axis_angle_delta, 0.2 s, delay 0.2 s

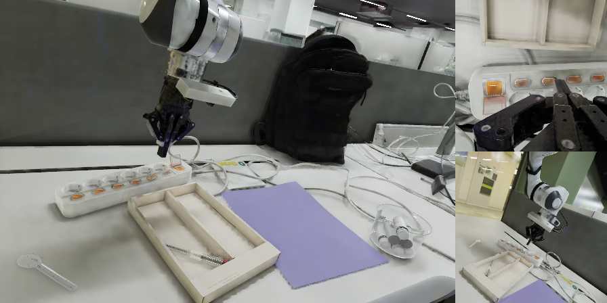R 658 142 117, -5 17 -98, -29 94 18, 0. Camera 69 318 382, 80 -47 -37, -44 -88 17

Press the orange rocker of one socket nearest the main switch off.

position: 2.0 0.5 -5.0; rotation: -0.96 0.28 0.06 0.2; gripper: 0.0
